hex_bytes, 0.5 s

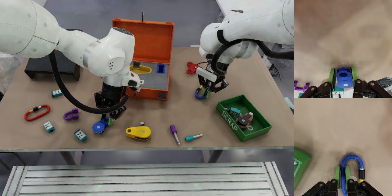R 263 697 644, -16 97 -20, -77 0 63, 8. L -143 697 505, -22 93 -30, 80 0 -60, 30. Camera 713, 1 75 66, 100 -2 0

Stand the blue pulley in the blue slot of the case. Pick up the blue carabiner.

8008008008058087FAFFF7D48057717C5829854FFF
